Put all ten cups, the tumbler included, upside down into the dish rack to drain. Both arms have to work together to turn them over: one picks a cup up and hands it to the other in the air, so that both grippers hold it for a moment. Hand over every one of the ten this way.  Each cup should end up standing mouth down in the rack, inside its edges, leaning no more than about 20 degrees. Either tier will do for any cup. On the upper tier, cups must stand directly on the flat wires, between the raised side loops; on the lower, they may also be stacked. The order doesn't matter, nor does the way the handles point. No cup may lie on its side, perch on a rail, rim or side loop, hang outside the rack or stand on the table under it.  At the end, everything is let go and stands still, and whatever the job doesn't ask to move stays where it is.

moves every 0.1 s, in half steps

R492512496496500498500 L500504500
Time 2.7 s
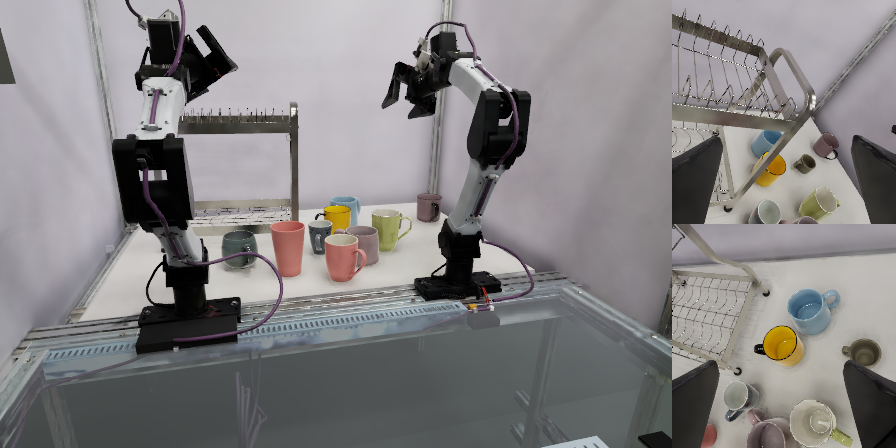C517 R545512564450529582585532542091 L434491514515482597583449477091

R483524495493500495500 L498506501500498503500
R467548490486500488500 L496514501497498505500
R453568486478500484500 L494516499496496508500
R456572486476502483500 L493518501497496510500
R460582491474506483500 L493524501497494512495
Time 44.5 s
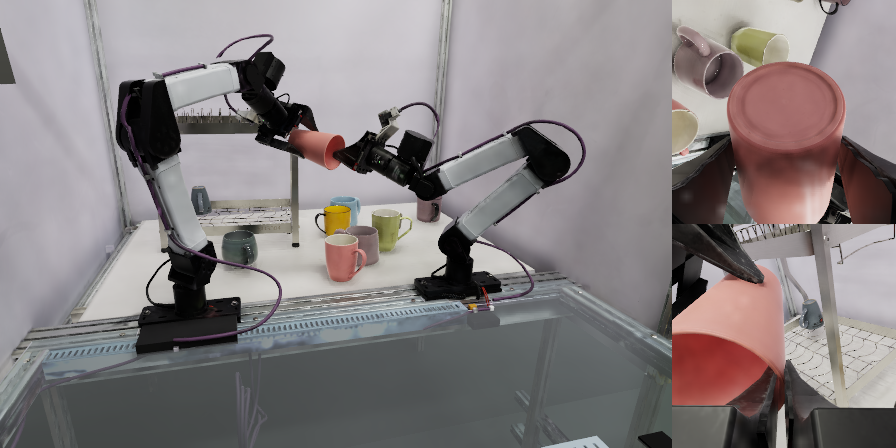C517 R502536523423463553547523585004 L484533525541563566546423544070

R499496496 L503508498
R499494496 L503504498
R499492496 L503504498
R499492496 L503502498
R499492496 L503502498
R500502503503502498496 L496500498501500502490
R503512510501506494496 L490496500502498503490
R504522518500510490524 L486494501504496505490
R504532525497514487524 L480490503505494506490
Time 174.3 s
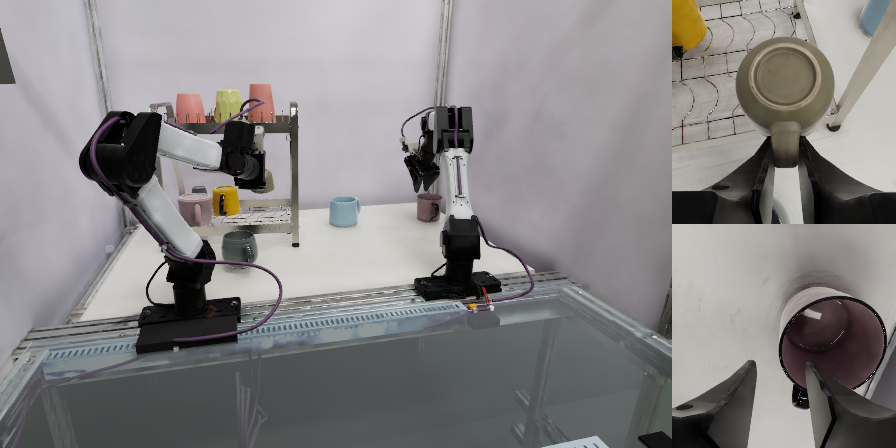C517 R575584618478586546588497548037 L449561536508528596600500492015

R500488503
R501490502
R501490502
R503490500
R502494499
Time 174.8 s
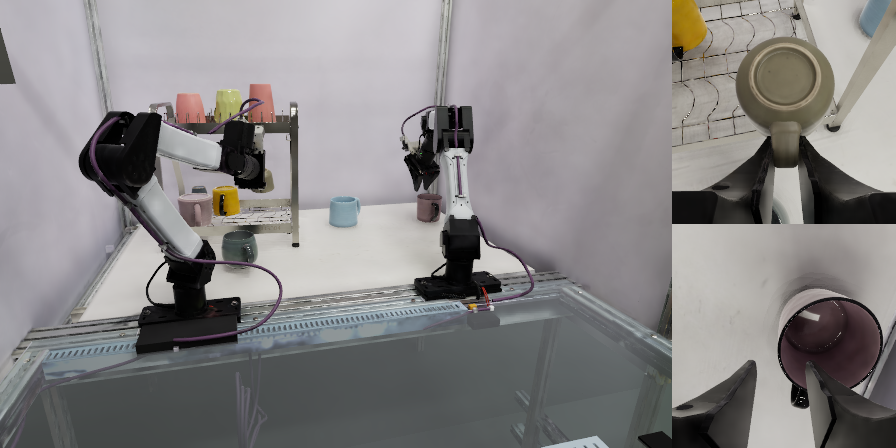C517 R575583618478586547588497548037 L449561536508528596600500492015

hold
hold
hold
R502504499
R502506499
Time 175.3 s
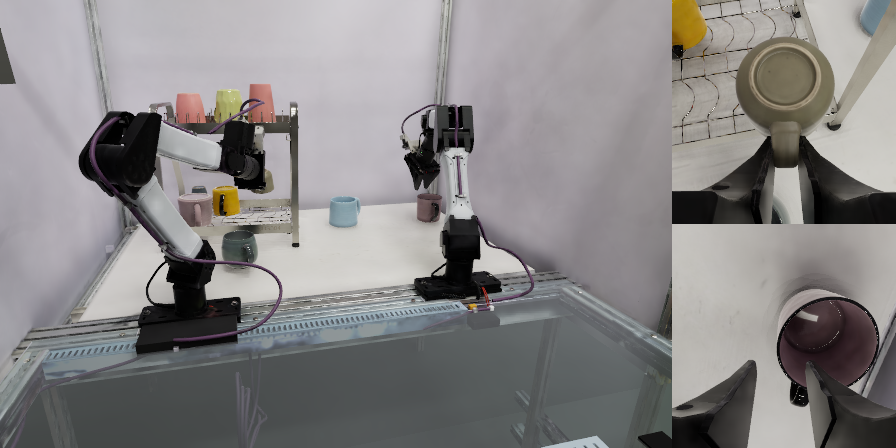C517 R576582618478585548588496548037 L449561536508529595600500492015

R502504499
R500504500
R500512500 L504494512506502498490
R498520501 L506486523512504496490
R497538502 L506494543516504495490
R497550505 L505506562519504495490
R497554510 L500524571517502499490
R498550514 L497538571516502500490
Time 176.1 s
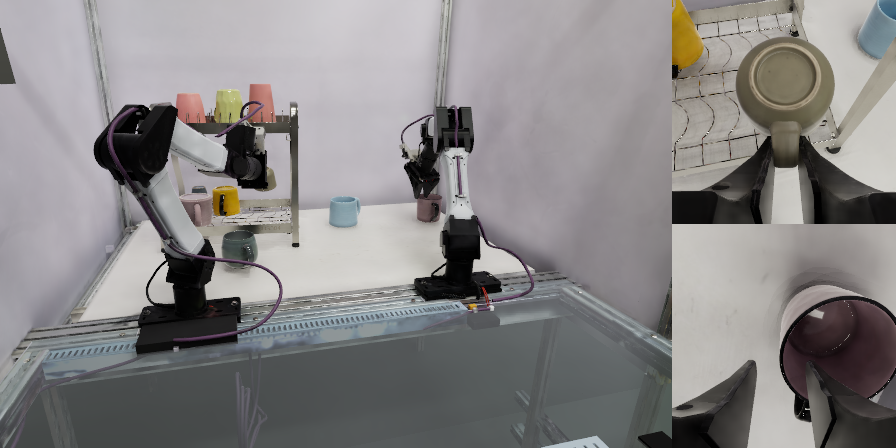C517 R576591617478587545588497548037 L449562544509523597600498491015

R499542518 L497540571514504499490
R496540518 L496538572514504499490
R498532517 L495542575510504500490
R497528512 L495542575506504501490
R497522510501500502490 L499538580501504502490
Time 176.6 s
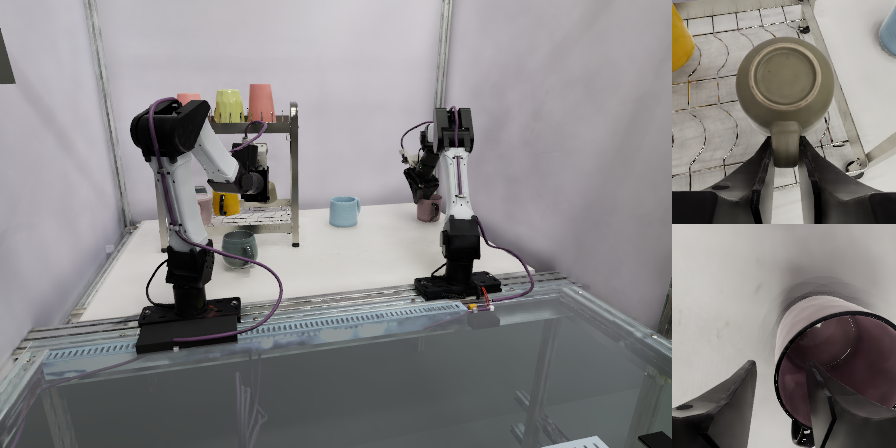C517 R576595618479585548588495547036 L448575557508526596600499492015

R497522505498500501490 L498526585501504502490
R495518504497500502492 L499518590503502500490
R497518502 L497522586503502500490
R497518502 L497526584498502501490
R497518502 L497526581493502501490
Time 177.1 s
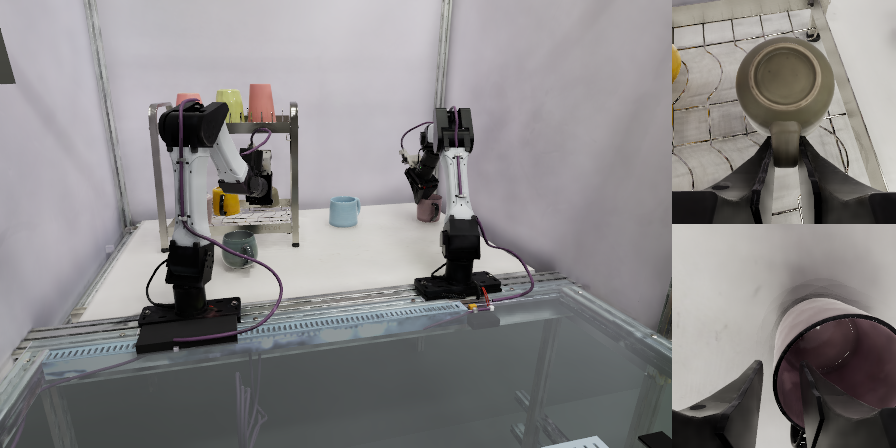C517 R576595619479585548588495547028 L447582573508529595600499492015

R497518502497500502472 L500520578488502501490
R497518502497500502472 L501522573483502501490
R497514502497500502482 L501536566477504503490
R500512503497500500495 L500550561470504503490
R498510501497500500495 L497560558465502504490
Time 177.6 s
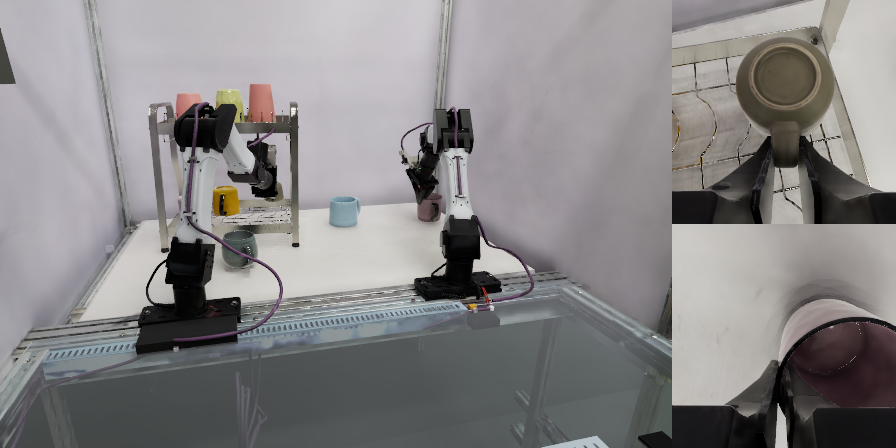C517 R575596619478585548588496547005 L448581590508535593600499492015

R500510500499500498495 L496562554464502506490
R500510497 L496554531470502503490
R500510497 L499548524471502502490
R500510497 L498542520474500503490
R500510497 L499532521478500502490
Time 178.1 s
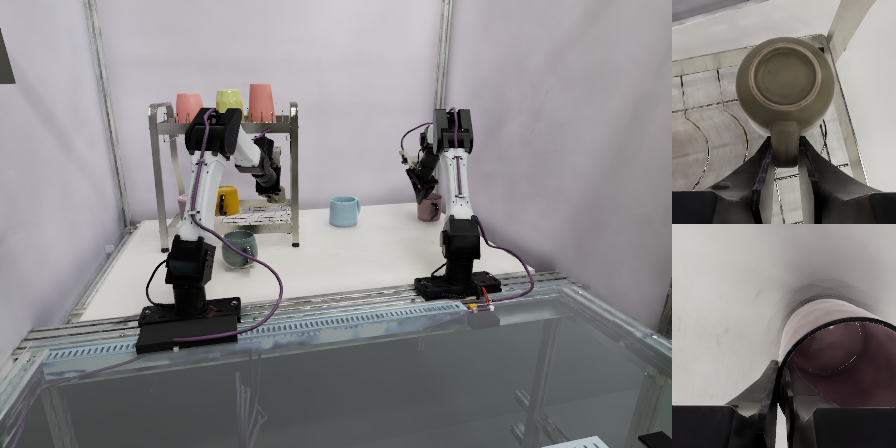C517 R575596619478585548588496547005 L449585599508546588600499492015

R500510497 L501526517481500502490
R500510497 L502526509481500502490
R500510497 L504526505484500502490
R500510497 L503532500488500501490
R500510497 L502542496490500500490
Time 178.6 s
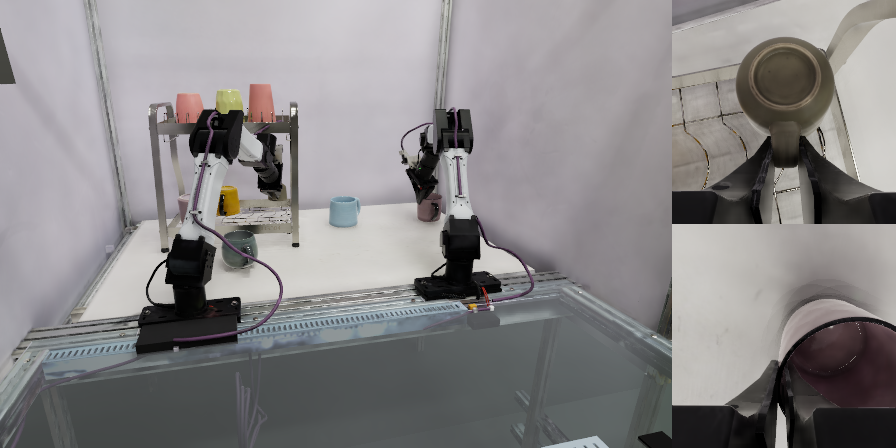C517 R575596619478585548588496547005 L450584602507551586600500492015

R500510497 L502548496493500501490
R500510497 L502546496
R500510497 L502544496
R500510497 L501544494
R500510497 L499542496
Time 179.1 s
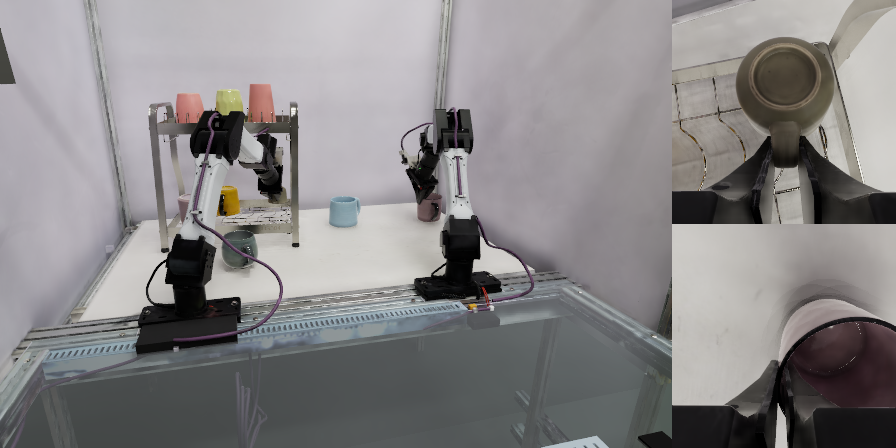C517 R575596619478585548588496547005 L450586602507552585600500492015

R500510497 L501542494
R500510497 L499542493
R500510497 L499542493
R500510497 L498540494
R500510497 L499540493
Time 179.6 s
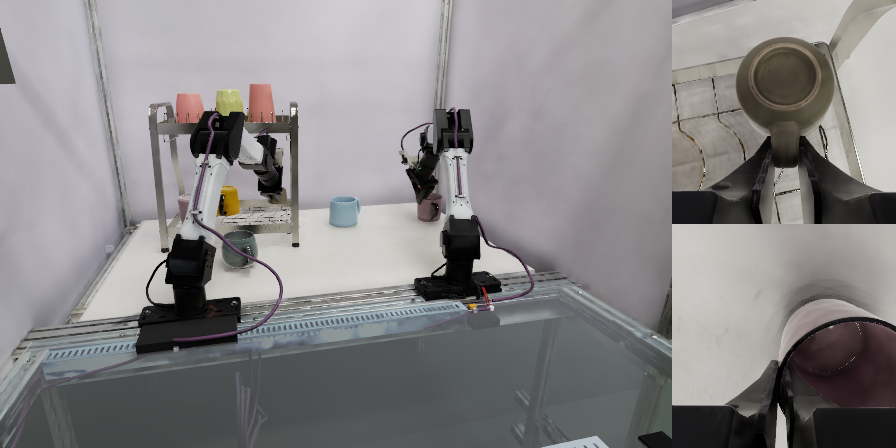C517 R575596619478585548588496547005 L450587602507551585600500492015

R500510497 L499536493
R500510497 L499526496
R500510497 L500508500
R500510497 L500494503
R500510497 L501492502
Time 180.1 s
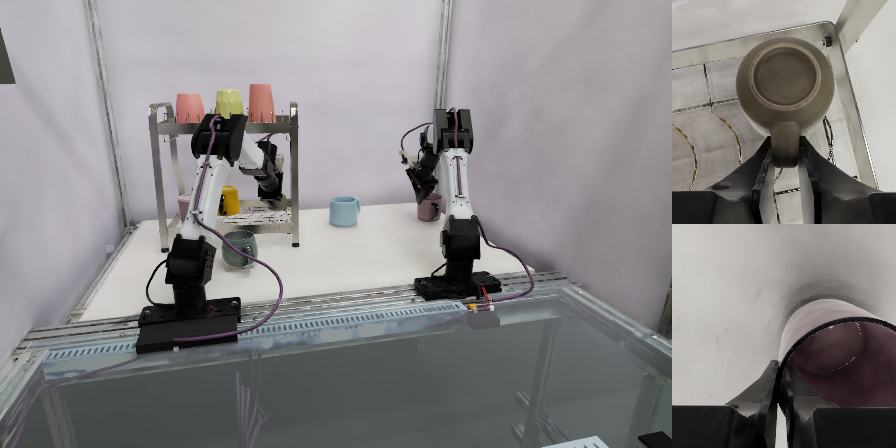C517 R575596619478585548588496547005 L450592601507553584600500492015

R500510497 L500494500
R500510497 L500496500
R500510497 L500496500
R500510497 L500496500
R500510497 L500496500
R500510497
R500510497
R500510497 L500496500
R500510497
R500510497
R500510497
R500510497
R500510497
R500510497
R501488507506500501495 L499504496497500500517
R502466519511498501495 L499512493496500501517
R503436523515498506495 L499512493496500501516
R502408529521498511495 L500514490
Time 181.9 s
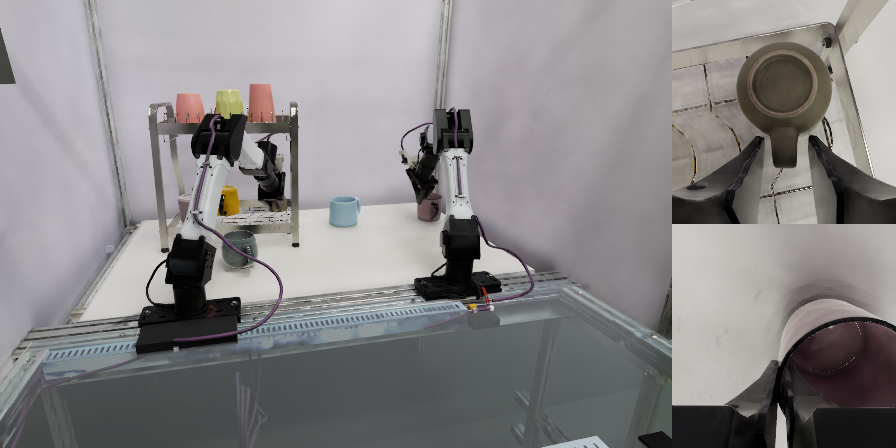C517 R575596620478585548588497547005 L450592601507553584600500492031

R501398530521498511495 L498514491
R490378513520496520495 L498504484500500500500
R483366495517498528495 L497494480504500499500
R465370472511498537495 L495484455510500500500
R449366451509498541495 L495462438516500498500
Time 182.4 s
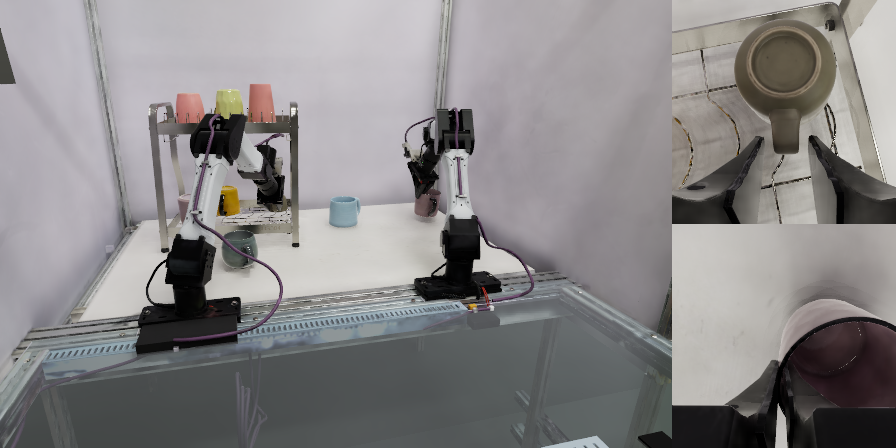C517 R573591620469582547588507547005 L449594597507553584600500492031

R454368460513498533495 L496452452516500498500
R462370471517496525495 L499448476516500498500
R458372469519496528495 L502460468514500499500
R445380456516496533495 L499490434507500499500
R442386449514496534495 L499506417
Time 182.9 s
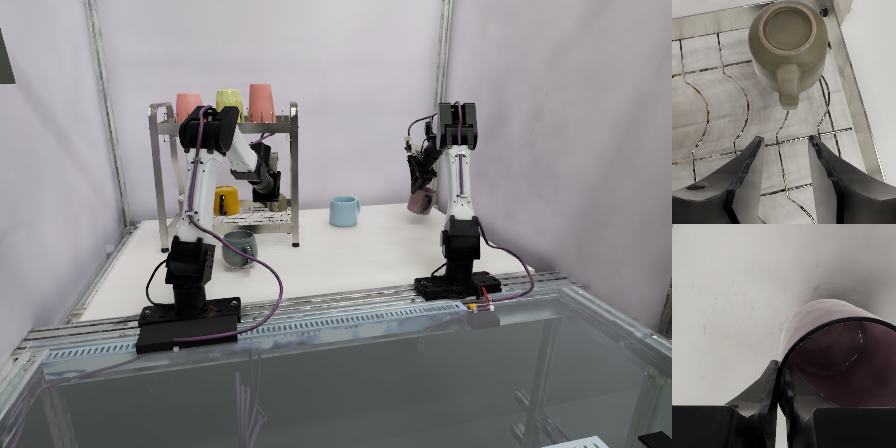C517 R568585612458579545587521545005 L448589588508547588600499492031

R438374450517498538495 L501494418
R431366455520496538495 L503484419507500499500
R431370457521496537495 L501490420507500499500
R423370454521494540495 L499496414
R419374449519494541495 L499500414501498502500
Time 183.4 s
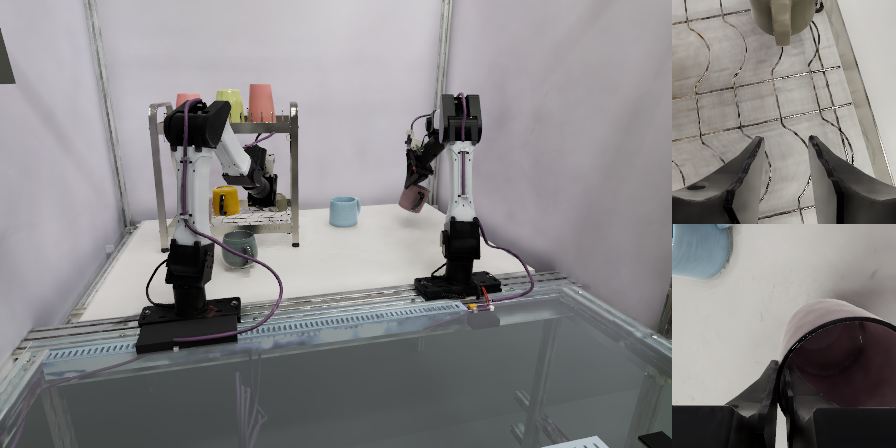C517 R560578603447572544584536542005 L448587572508544589600499491031

R422378449519492541495 L497504416
R421376448518492542495 L496498411
R420374446519492544495 L494490411
R424380448518492542495 L493492417
R422378442516492543495 L493490414496498498500
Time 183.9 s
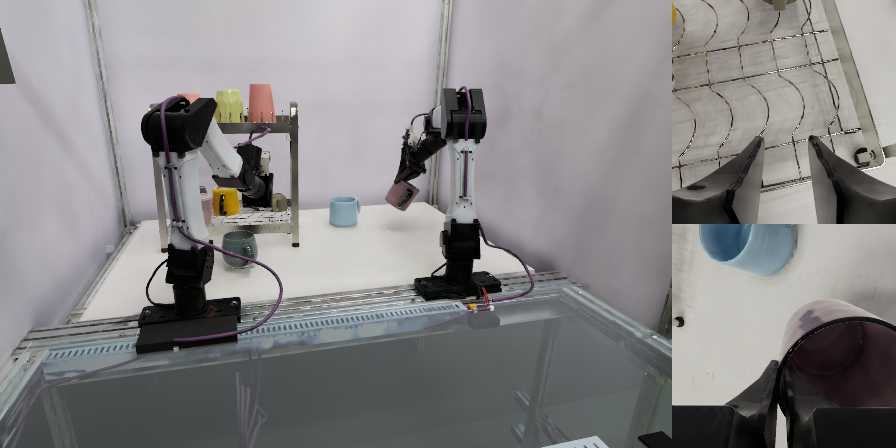C517 R550571593436563544577551539005 L448581558509539592600499491031

R422378439517492545495 L494498408492498499500
R428384444516492540495 L493514414486498498500
R426382438516492543495 L499512417483498491500
R424380435515492544495 L504508424479498483500
R432388442515490542495 L505520432478498484500
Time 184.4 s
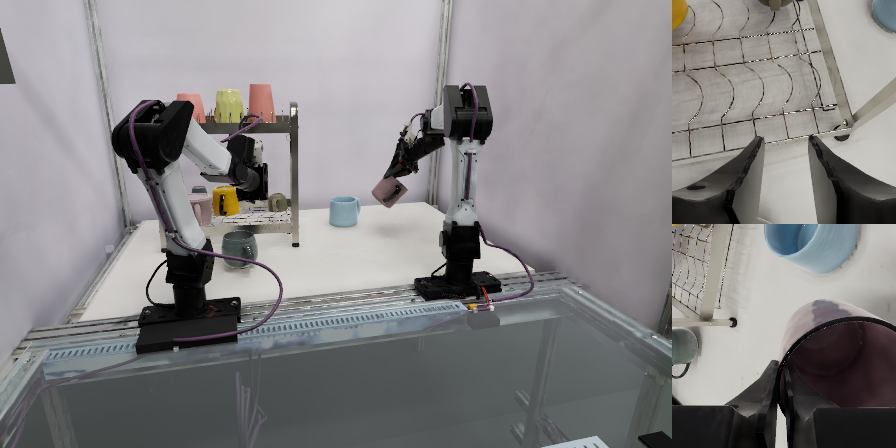C517 R540565583427552544568564536005 L447572546510535593599491492031

R429384436515490542495 L512514435477500477500
R428382434515490544495 L517514438475500469500
R437392440516492540495 L518522445473500473500
R434386435515492542495 L521512446475500469500
R433382433516492543495 L524504446476502466500
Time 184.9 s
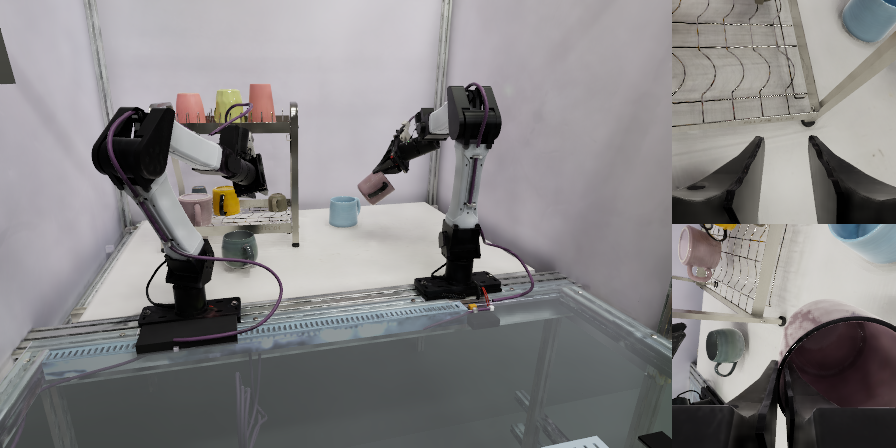C517 R530559574420540544556576533005 L449567538515535592596474495031

R443390443516492540495 L523504454477502470500
R439388436515492542495 L525490455480502465500
R438384434516494543495 L525480455480502462500
R446392441517494538495 L525484460483502468500
R443390438516496540495 L525476457483502465509
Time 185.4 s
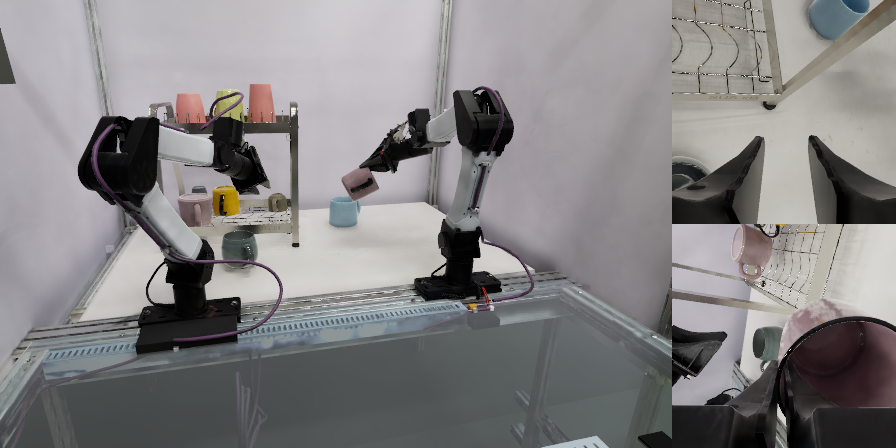C517 R520553563413527542542586530005 L453561531522535591588453497032

R446386441518500542495 L527474456483500462509
R456396451517502538495 L525484460483502468507
R453392443516502540495 L528476458483502465515
R452384446516504543495 L528472458483502462514
R460392452516506540495 L526480462483502468511
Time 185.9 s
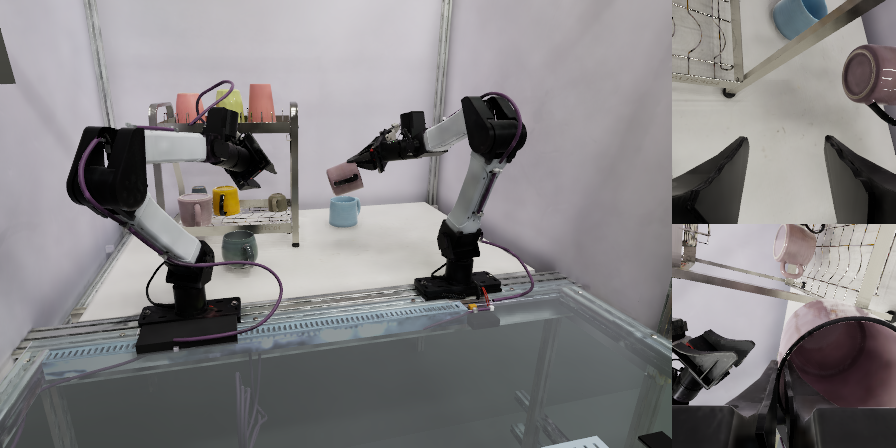C517 R510548553411515542528592527005 L456553525528531591576435499053

R457388445516504543495 L526474459484502464500
R458384446516508546495 L528470458482502461500
R467390455516508543495 L524480463483502468500
R464386447516508546495 L525472460484502464500
R464380447514510550495 L526470459482502461500
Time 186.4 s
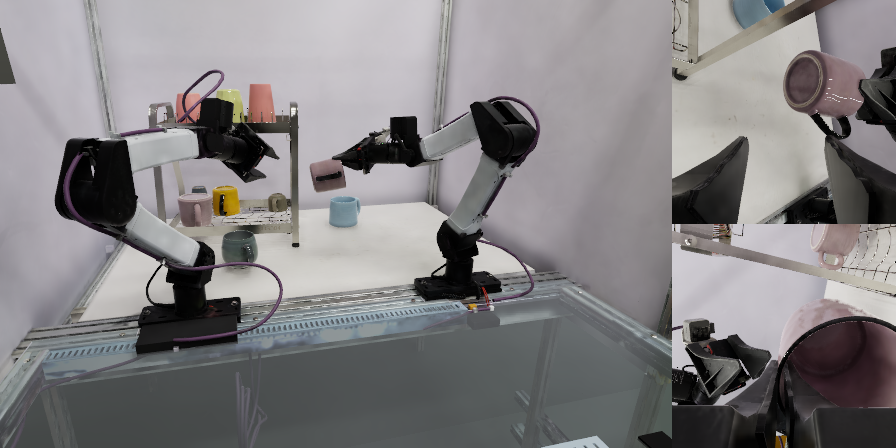C517 R500544544410504542515596523005 L460544519534525591559419501054

R473384455516510546495 L523480464483502468500
R473380453514510547495 L523474464484502467500
R479378460514512550495 L522478467485500468500
R481378459514514550495 L521478468484500470500
R492384468516510546495 L512492480484498480500
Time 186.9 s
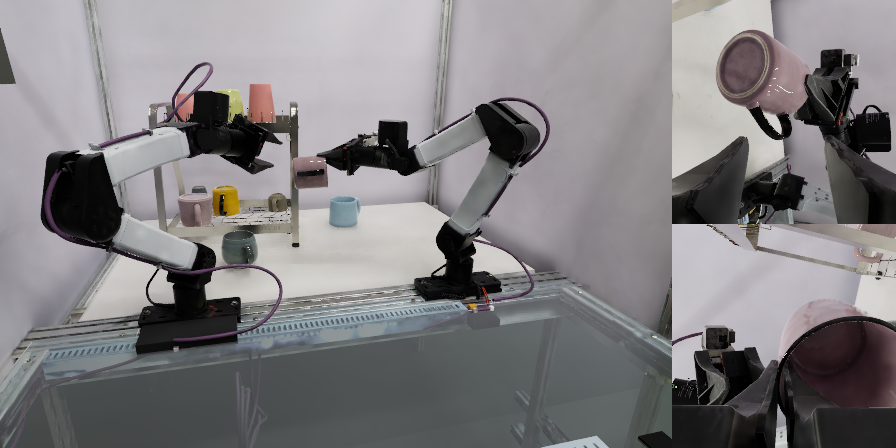C517 R490541534410495543504598520005 L464535512541518589539408501054

R498388478516510543495 L508492484485496481500
R505392486515512542495 L506494485486496483500
R500396480514510540495 L508494484488498484500
R500402474512506539495 L507492487489496486500
R504402479511506537495 L505496491489496489500
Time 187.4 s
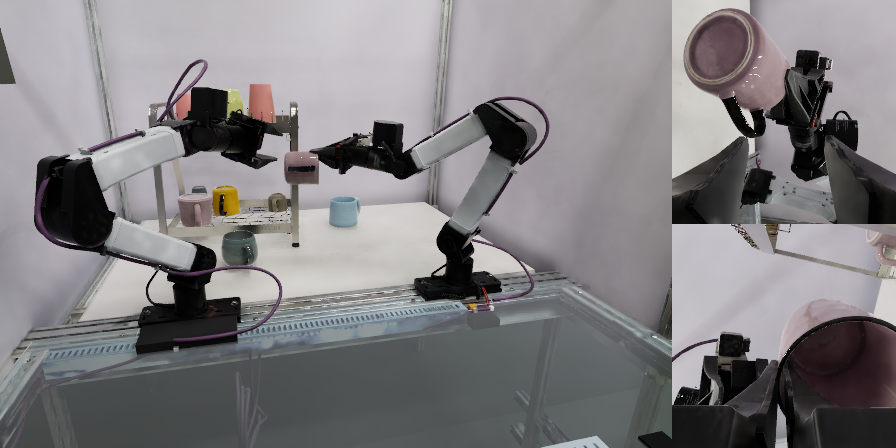C517 R486538531412489546498598521005 L466531508543514589526404503054

R510402484513506536495 L504500492489496493500
R510402484513506536495 L501502494489496493500
R509402483513504536495 L501502494491496495500
R508402478511504537495 L504500492491498495500
R512404483513502536495 L502504493490498497500
